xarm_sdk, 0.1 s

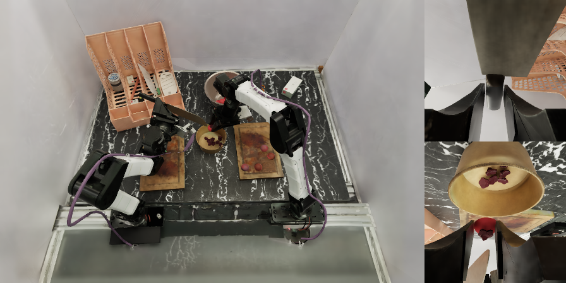R 343 -2 106, -7 22 -97, -97 -24 1, 27. L 377 209 227, 99 -16 4, 9 31 -95, 22. Camera -203 23 971, 48 -1 -88, -4 -100 -1
right.set_servo_cartesian([343.3, -1.6, 106.1, 179.2, 13.4, -76.1])
right.set_gripper_position(250)
left.set_servo_cartesian([377.0, 208.5, 227.2, -87.6, 18.4, -98.3])
left.set_gripper_position(202)

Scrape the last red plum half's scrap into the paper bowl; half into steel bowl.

right.set_servo_cartesian([343.4, -2.1, 108.7, 179.5, 13.7, -76.2])
right.set_gripper_position(234)
left.set_gripper_position(0)
